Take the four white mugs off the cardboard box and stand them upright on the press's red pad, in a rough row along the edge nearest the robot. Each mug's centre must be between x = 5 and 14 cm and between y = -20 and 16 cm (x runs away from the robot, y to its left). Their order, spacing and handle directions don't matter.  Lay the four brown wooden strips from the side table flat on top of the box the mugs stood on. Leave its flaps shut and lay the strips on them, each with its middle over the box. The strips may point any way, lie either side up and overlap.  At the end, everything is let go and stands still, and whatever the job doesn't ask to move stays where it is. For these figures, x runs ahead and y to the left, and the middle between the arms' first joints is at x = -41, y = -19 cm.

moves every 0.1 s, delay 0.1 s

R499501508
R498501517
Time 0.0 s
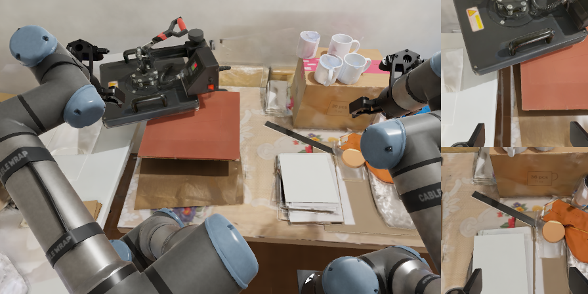C551 R602636390502587549600501494087 L418639403502588547600500495088

R495503540501500500489
R493503560502500500489
R491505580503500500481
R490506593503500499481
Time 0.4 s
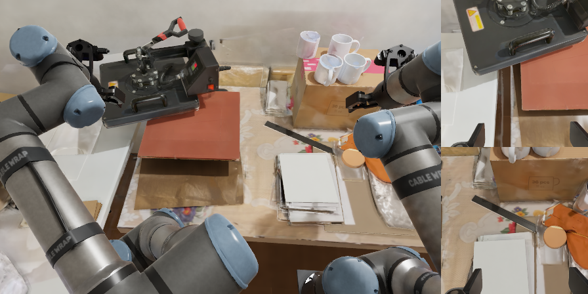C551 R601637400502587549600501494079 L418639403502588547600500495088

R489507602504500499481
R488508606504500499483
R488508608504500499481
R488508609503500499482
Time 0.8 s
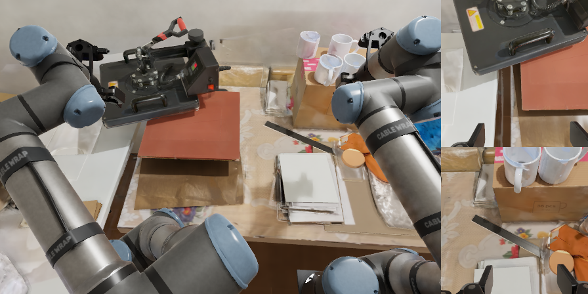C551 R598639424502585552600501494061 L418639403502588547600500495088

R488508609503500499480
R488508609503500500482
R489508602503500500483
R490507594503500500485
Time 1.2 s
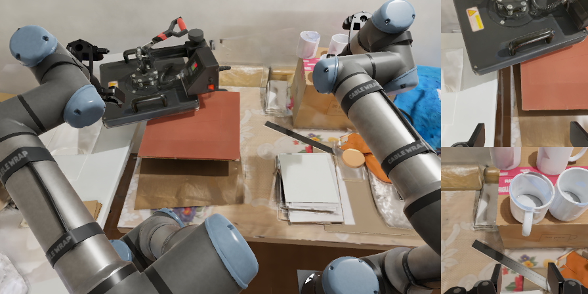C551 R596640450503584554600500494043 L418639403502588547600500495088

R492506575503500500490
R494505558502500500492
R496503537
R498502522
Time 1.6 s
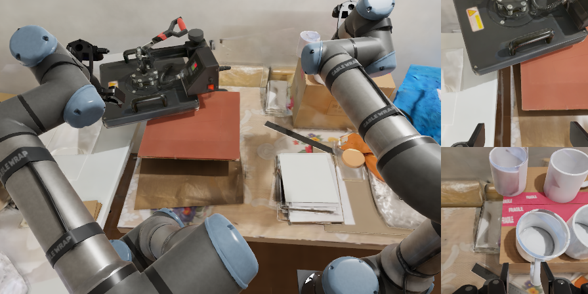C551 R595642468503583556600500494034 L418639403502588547600500495088

R499501512
R499500506
R500500503
hold
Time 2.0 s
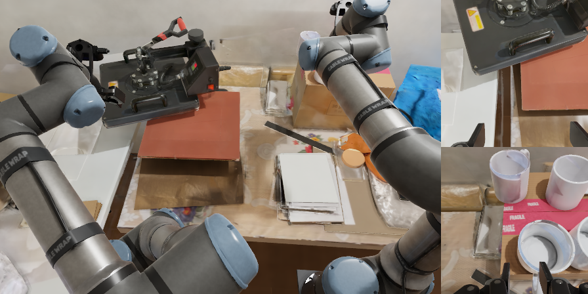C551 R595642471503583556600500494033 L418639403502588547600500495088

hold
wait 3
R500502501500498499500
R501504502500495499500
R502509505500487498500
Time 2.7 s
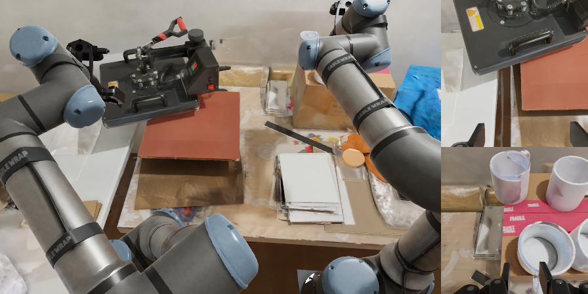C551 R595642471503583556600500495033 L418639403502588547600500495088

R504514508500479498500
R504517510500475498500
R505518511500473498500
R504515510500477498500
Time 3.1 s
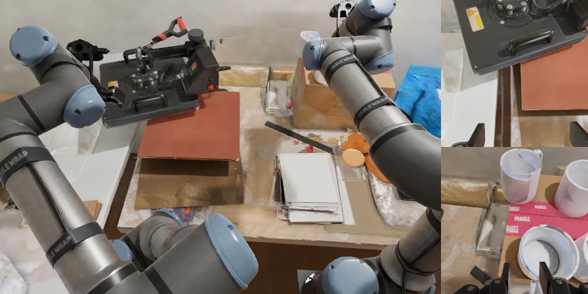C551 R596645473495583556599499512033 L418639403502588547600500495088

R503511508500481498500
R502508506500488499500
R501505503500493499500
R501503502500496500500
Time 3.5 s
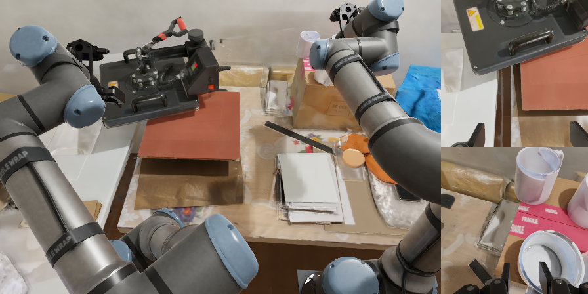C551 R596648475488583554596497526033 L418639403502588547600500495088

hold
hold
hold
hold
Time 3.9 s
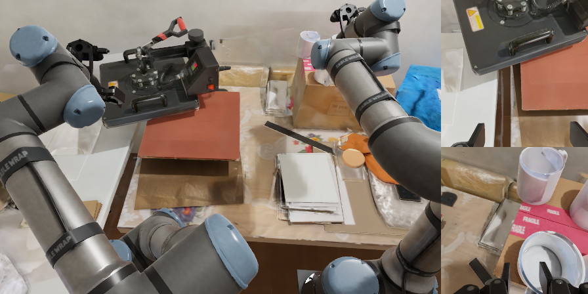C551 R596648475487583554596497528033 L418639403502588547600500495088

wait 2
R499503502
R499507504
R498510505
R498513506
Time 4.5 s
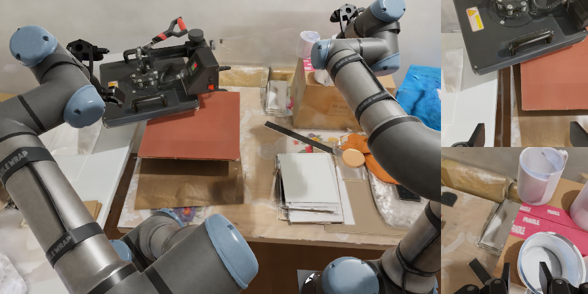C551 R596649476486583554596497528033 L418639403502588547600500495088

R498515506
R498515506
R498515506
R497515506
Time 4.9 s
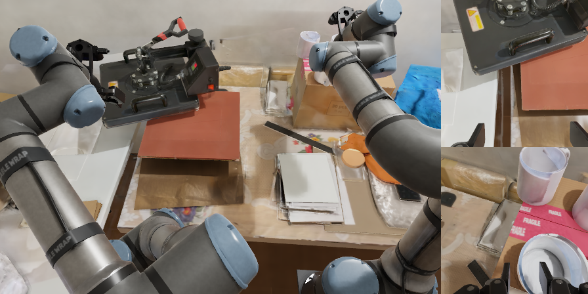C551 R596652477486583554596497528033 L418639403502588547600500495088

R497515507
R497516507
R497516507
R497517506
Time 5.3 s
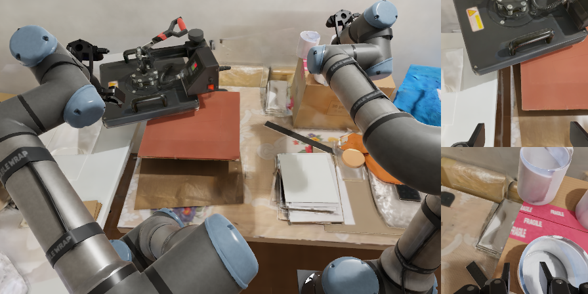C551 R595655479486583554596497528033 L418639403502588547600500495088

R498515506
R498512504
R499508502
R499505501
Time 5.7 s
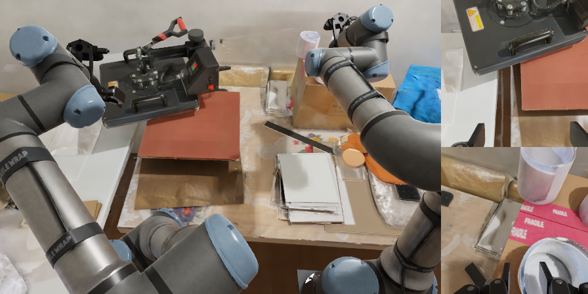C551 R595658480486583554596497528033 L418639403502588547600500495088

R500504500
R500503500
R500502500
hold
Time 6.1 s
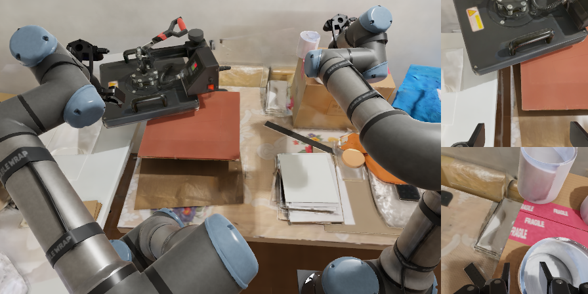C551 R595659481486583554596497528033 L418639403502588547600500495088

hold
hold
hold
R500499499500499500466 L496502498500504500500
R500499499500499500466 L493505497501508500500
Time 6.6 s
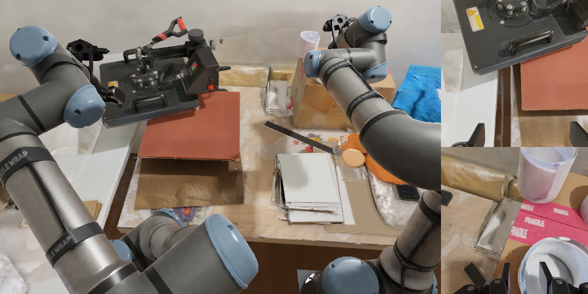C551 R595659481487583554596497528033 L418639403502588547600500495088

R500499499500499500466 L484512492501518500500
L475518488502528500500
R500489499500500500478 L468524484502536499500
R501481500500500500491 L463527482503542499500
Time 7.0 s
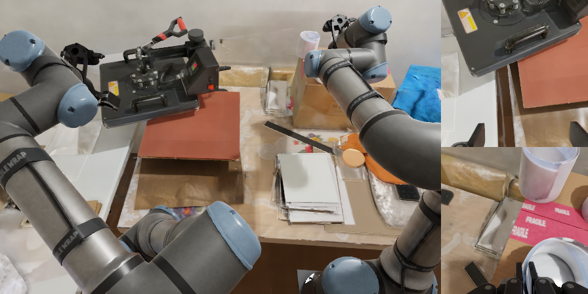C551 R595659480486583554596497529009 L414642401510588546598500478088

R492470495500501500491 L460530481503545498500
R483460492501500500491 L460530481504547498500
R460467480 L461532480504548497500
R440475471 L462533480504549497500
